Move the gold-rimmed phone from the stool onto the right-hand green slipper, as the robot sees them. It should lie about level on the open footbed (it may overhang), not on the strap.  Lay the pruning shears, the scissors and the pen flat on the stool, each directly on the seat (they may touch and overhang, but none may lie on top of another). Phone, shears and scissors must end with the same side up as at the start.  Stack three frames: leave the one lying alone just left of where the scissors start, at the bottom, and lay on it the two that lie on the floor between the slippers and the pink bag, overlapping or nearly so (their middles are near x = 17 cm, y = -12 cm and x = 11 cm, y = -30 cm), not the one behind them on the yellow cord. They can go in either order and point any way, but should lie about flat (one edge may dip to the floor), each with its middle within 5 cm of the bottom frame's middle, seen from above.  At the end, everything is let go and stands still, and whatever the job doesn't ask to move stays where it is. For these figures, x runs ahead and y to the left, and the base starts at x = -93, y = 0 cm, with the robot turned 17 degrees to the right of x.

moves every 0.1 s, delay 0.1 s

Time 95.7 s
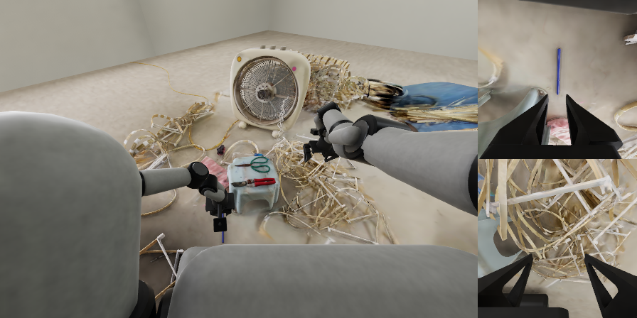C546 R586639383500600508600500503089e563551312 L483660329500600497400500492030e428557286

L497509495500504501500
L498509495500504500500
L498507495499503500500
L499505495
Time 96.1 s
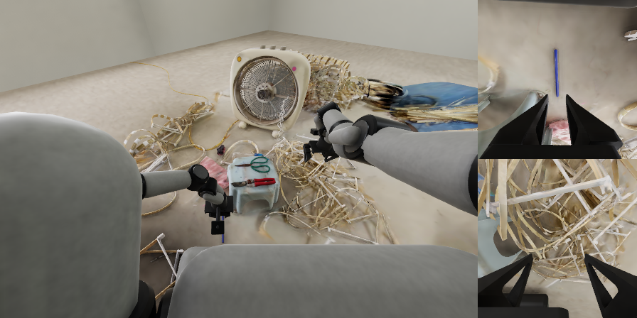C546 R586639383500600508600500503089e563551312 L482663328499600498400499497030e428558286

L501503497
L501503498
L500503498
L500503498
L500502498
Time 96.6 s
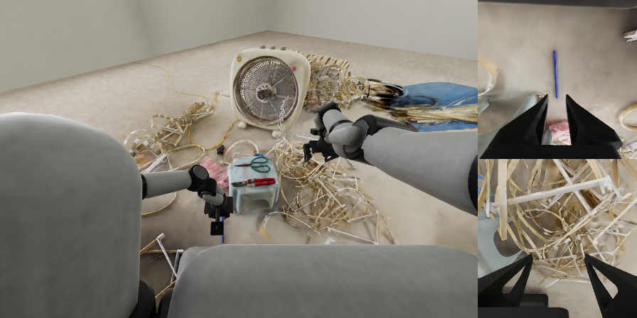C546 R586639383500600508600500503089e563551312 L481663327499600497400499497030e429559286

L500502498
hold
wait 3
L501515500500498500500
L502530499500497500500
